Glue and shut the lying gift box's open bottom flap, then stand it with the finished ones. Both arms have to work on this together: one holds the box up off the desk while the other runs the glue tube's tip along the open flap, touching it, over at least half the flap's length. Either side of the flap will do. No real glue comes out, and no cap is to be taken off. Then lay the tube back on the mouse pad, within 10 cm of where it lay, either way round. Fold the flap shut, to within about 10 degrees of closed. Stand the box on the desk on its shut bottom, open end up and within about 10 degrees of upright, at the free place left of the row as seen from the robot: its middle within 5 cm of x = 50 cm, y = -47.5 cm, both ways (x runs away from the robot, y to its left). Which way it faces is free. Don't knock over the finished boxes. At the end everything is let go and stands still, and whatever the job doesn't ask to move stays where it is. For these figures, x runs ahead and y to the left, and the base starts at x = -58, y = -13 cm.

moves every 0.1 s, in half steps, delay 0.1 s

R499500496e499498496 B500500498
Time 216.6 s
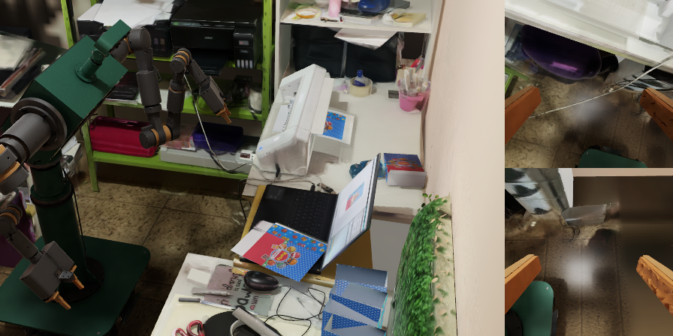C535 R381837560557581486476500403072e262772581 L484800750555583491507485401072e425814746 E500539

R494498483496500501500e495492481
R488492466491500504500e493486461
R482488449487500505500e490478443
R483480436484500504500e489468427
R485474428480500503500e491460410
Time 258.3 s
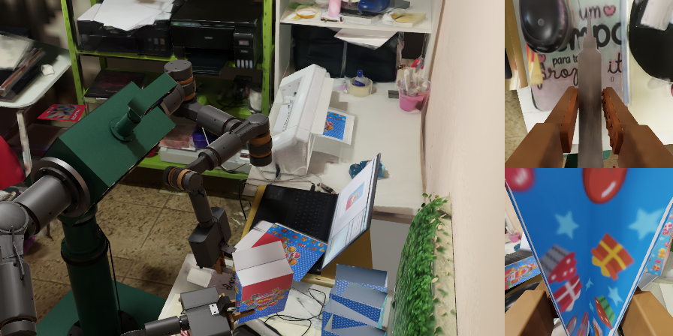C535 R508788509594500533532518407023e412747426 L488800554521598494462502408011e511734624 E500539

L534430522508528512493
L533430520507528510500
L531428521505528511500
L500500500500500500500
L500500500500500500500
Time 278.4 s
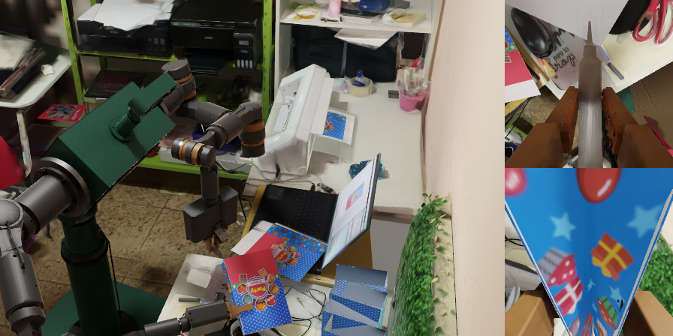C535 R507790509595500532516414452023e420739430 L481777552500600501425501434015e506723621 E500539

L490472533
L499494507
hold
L500504500
L500500500
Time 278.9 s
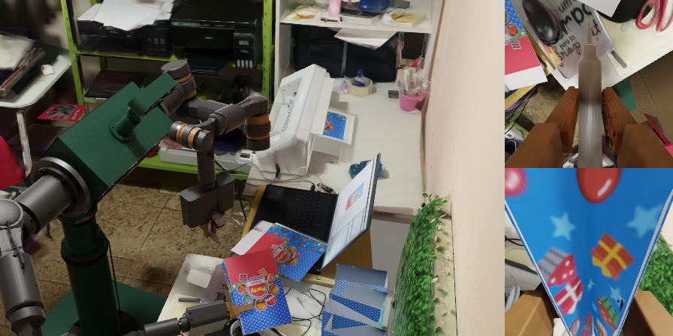C535 R507790509595500532516413453023e420739430 L480773557501600501425501434015e509720624 E500539

L500500500
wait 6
R500500500534500511490
R500500500568498525490
R500500500576498528490
R501500497575500526490
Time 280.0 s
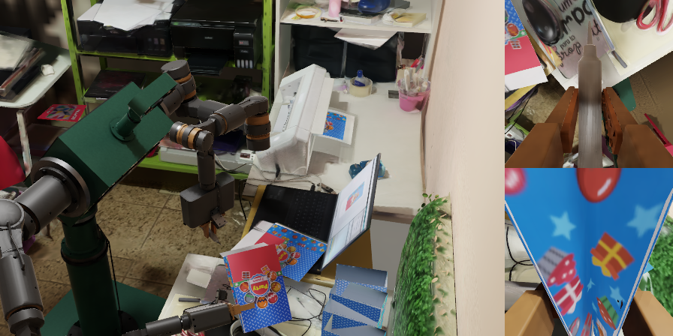C535 R508788510594499533525436428023e418740429 L480773557501600501425501434015e509720624 E500539

R499500498578500527490
R499500498578500527490
R500500500576498528490
R500502500575498526490
R501500497543500514490
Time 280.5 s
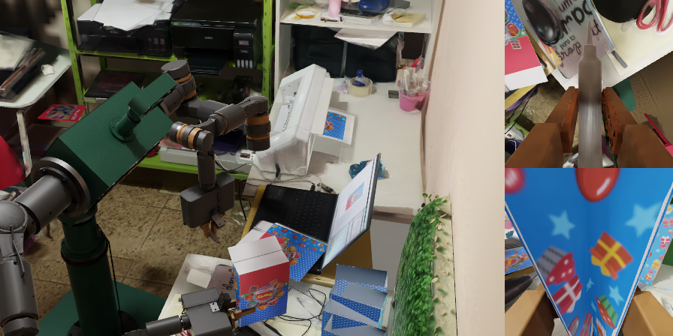C535 R508788510594499534533508406023e414746427 L480773557501600501425501434015e509720624 E500539

R499500498510500502490
hold
hold
hold
L510520493497496497490e503510503
L539568479491486491490e512534508
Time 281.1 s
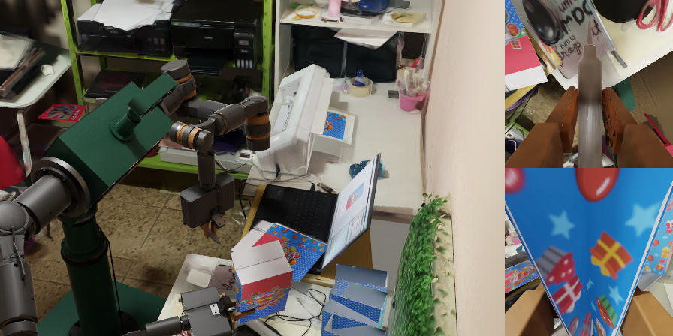C535 R508788510594499534533520408023e412748427 L481774556502600500426501433015e510724625 E500539

L567626468488476483490e521564513
L571666473485474480490e523584516
L555678486486482484490e520592522
L533656501491490489490e513582520
L513602505493496494490e506554515
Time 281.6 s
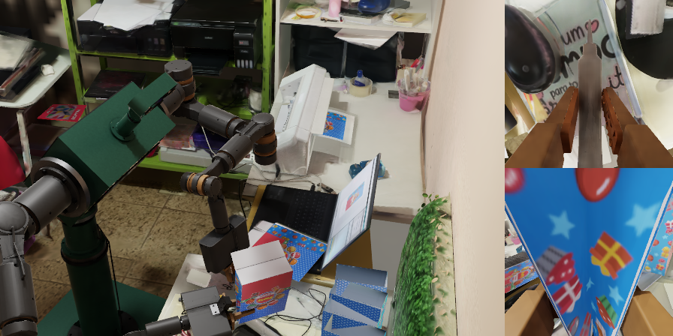C535 R508788510594499534533520408023e412748427 L495809550517598489439501421015e514737628 E500539

L502542505e503522507
L501508502
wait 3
L500502500
L500506500
L498510501
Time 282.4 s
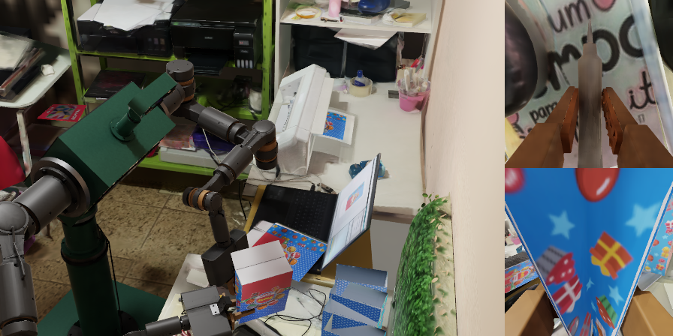C535 R508788510594499534533520408023e412748427 L496819550518597487440501420015e515744630 E500539

L498510501
L500512500503498501490
L500512500
L500506500500500500514
L500502500500500500512
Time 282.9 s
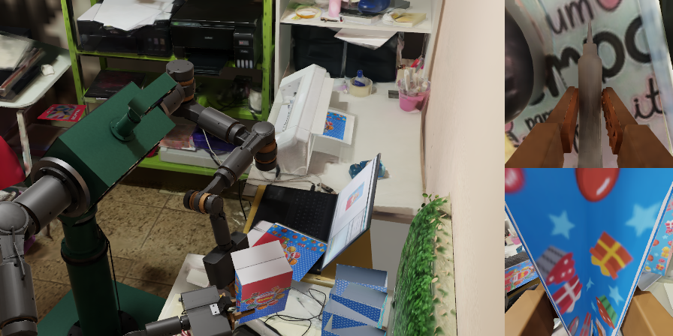C535 R508788510594499534533520408023e412748427 L496821550518597488441501419017e515745629 E500539

L498502501500500500508
hold
hold
hold
L500480500
L500458500
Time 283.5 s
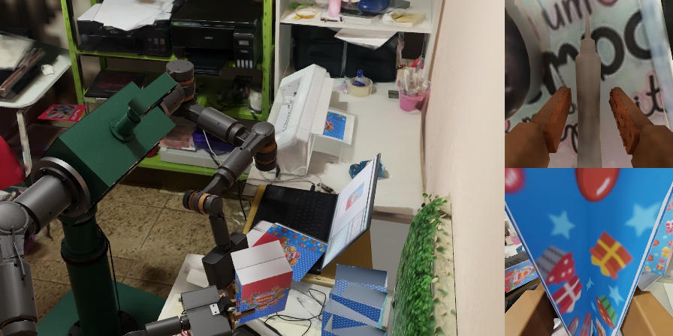C535 R508788510594499534533520408023e412748427 L496821551518598488441501419027e515743629 E500539

L503434492496504495500
L504422485490508493500
L506428478484514488500
L506440473479520483500
L505444472479520483500
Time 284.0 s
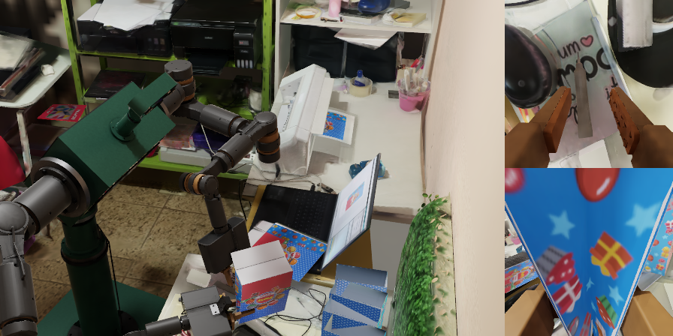C535 R508788510594499534533520408023e412748427 L496805547523595478434498425027e517736630 E500539

L508444473479520483500
L508444473479520483500
L508444473479520483500
L507444471477520484500
L507446471477520484500
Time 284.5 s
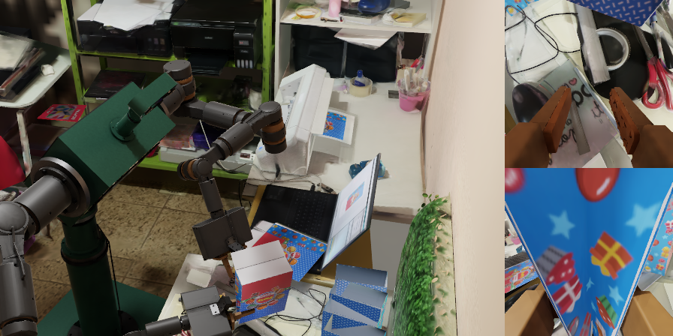C535 R508788510594499534533520408023e412748427 L498789538531582452419496441027e520731635 E500539

L508446473479520483500
L506444473479520483500
L506444473479520483500
L506446473479520483500
L508446473478520486500
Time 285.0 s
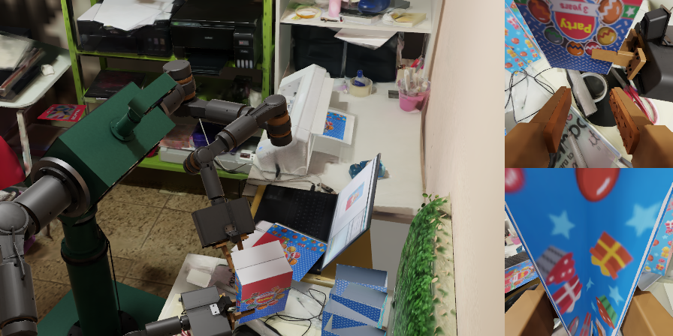C535 R508788510594499534533520408023e412748427 L499773530531565431409499458027e524729641 E500539

L508446473478520486500
L504470485489510490500
L501494497
hold
hold
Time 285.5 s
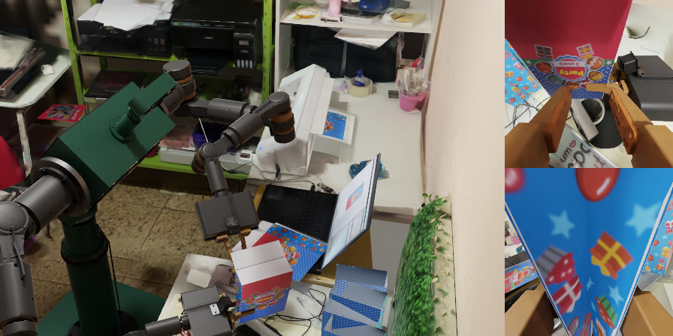C535 R508788510594499534533520408023e412748427 L500766526529556422406502466027e526728644 E500539

hold
L503492492
L505482482497500499500
L509470472
L512464464497500497500
L511460465
L507464471497500497500
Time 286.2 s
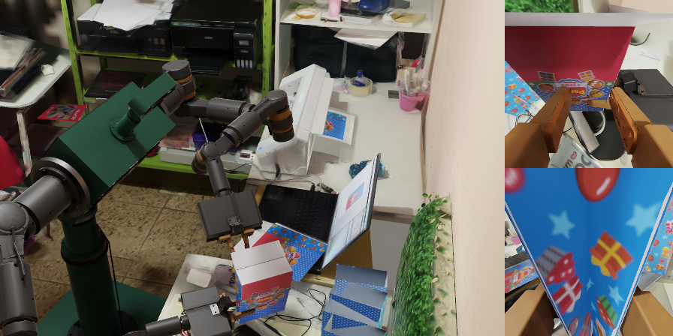C535 R508788510594499534533520408023e412748427 L503761520530554422406503466027e524725641 E500539

L504464479
L502468486
L502470486
L505472482
L506478480
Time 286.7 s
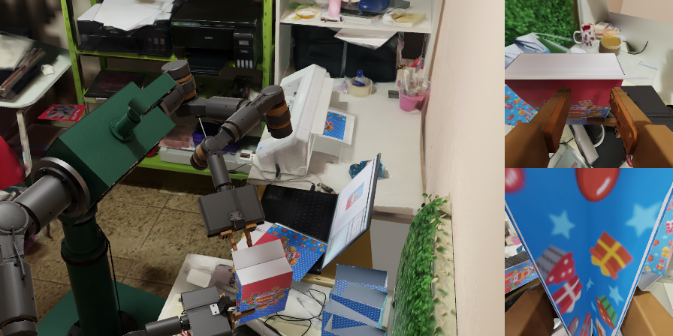C535 R508788510594499534533521408023e412748427 L504752515531553421406504466027e521720638 E500539

L506482480
L507490477
L507498477
L507504477
L507506477
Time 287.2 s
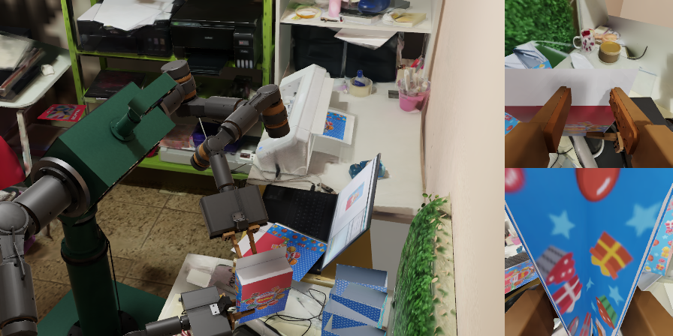C535 R508788510594499534533521408023e412748427 L506749509531553421406503466027e519718635 E500539

L507510482
L505512482
L505514482
L505516482
L504512489
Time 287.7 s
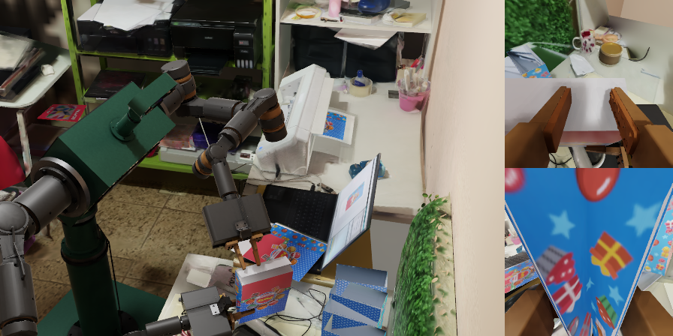C535 R508788510594499534533521408023e412748427 L508752504531553421406504466027e517720632 E500539

L501508497
L501506502
L501508502
L500508500
L498510501
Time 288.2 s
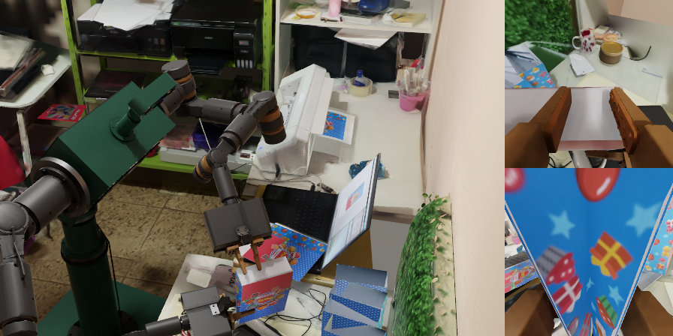C535 R508789510594499534533521408023e412748427 L508754503531552421406504466027e517721632 E500539

L497496503
L497482508
L498464521502498499500
L497450532
L501442556503496503500
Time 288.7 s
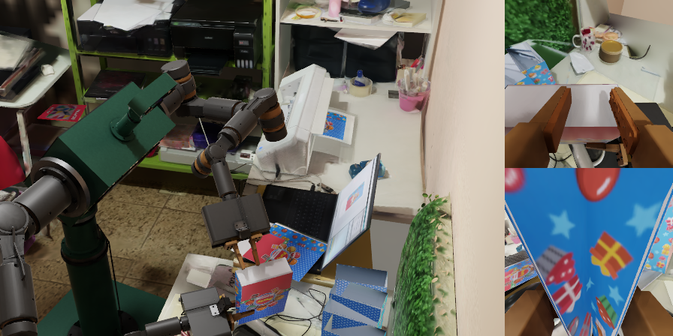C535 R508789510594500534533521408023e412748427 L507750506531554422406504465027e517718634 E500539

L508440577504494505500
L511434583503494503500
L511438583505492502500
L511436583506492504500
L509436584504494505500
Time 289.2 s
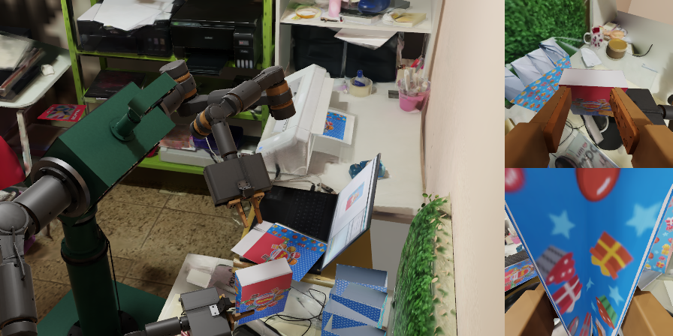C535 R507789510594500534533521408023e412748427 L509735527534559426408502460027e522707646 E500539

L509436584503494503500
L509438584503494503500
L509436584504492505500
L511436585506492504500
L509436584505494502500
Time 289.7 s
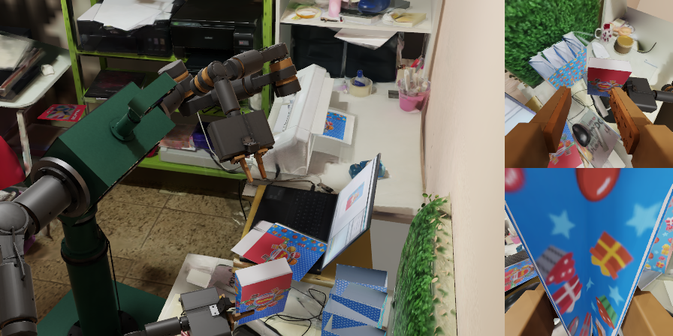C535 R507789510594500534533521408023e412748427 L511720549536564432411501454027e525696661 E500539

L509436584503494503500
L509438584503492503500
L509438584503492503500
L509436584504494505500
L509436584504494505500
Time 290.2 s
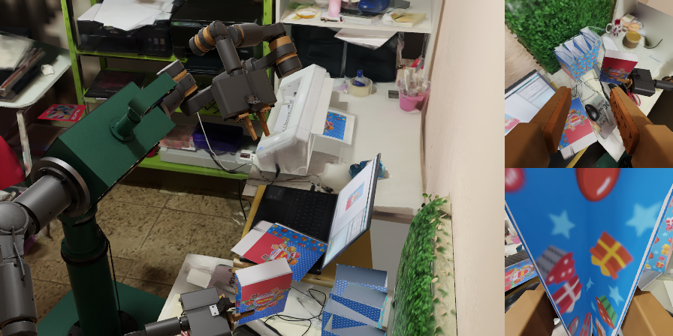C535 R507789510594500534533521408023e412748427 L513702574537569438414500448027e524687675 E500539

L505462546
L502488510
hold
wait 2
R506490515501506502490
R510478528501512502490
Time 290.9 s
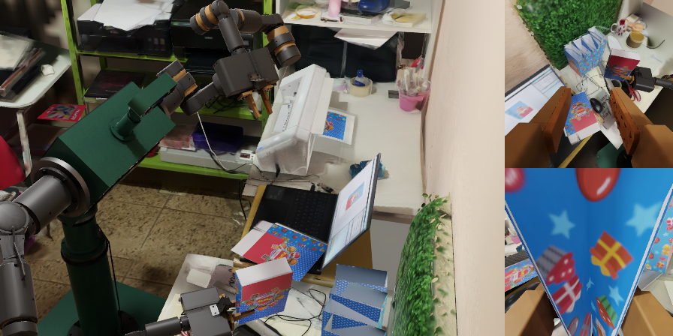C535 R508789510595500532532520407023e414749428 L514697581538570439416500446027e523684681 E500539

R516460552500518500490
R522448565500524500490
R521444576503524501490e595524580
R523446575503524501490e602518595
R524444579500524500490
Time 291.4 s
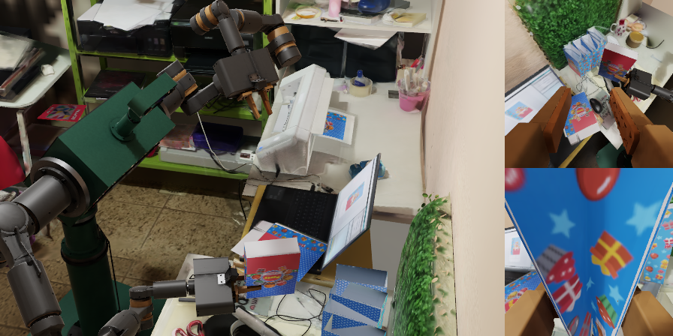C535 R513777522599500511510520403023e429755441 L514697580538570439415500447027e523684680 E500539

R524442577501524502490
R524442577503524501490
R523444575502524499490e578482631
R523442575500524500490e569464635
R523438575500524500490
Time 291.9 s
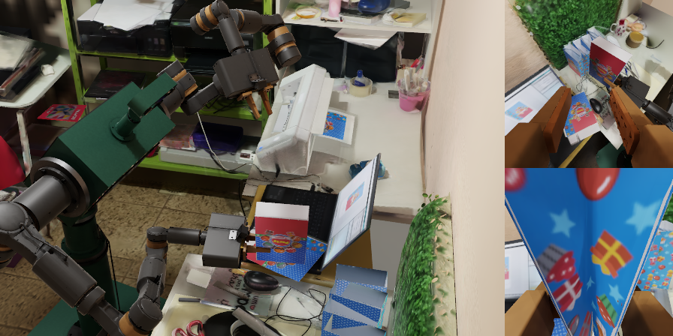C535 R520763540599502486486520403023e450757471 L514697580538570439415500447027e523684680 E500539

R512464547542514492490
R502490519583502480490e497534523
R498506501592500481490e489538500
R500502500590500480490
R501504497594500480490
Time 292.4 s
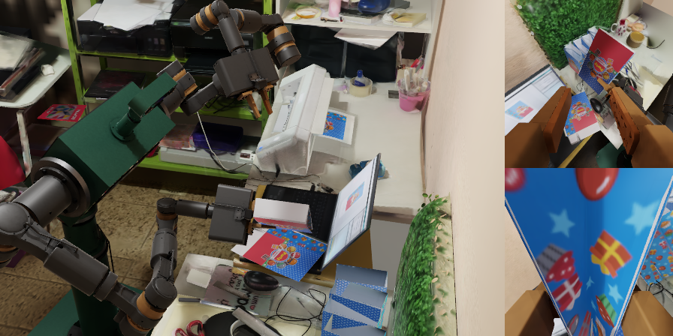C535 R523755548598500479486577438023e454762487 L514697581538570439416500446027e523684681 E500539

R499506498592500481490e484544503
R499504498592500481490e487530506
R500498500591500479490
R500504500591500479490
R500504500591500479490e499498498
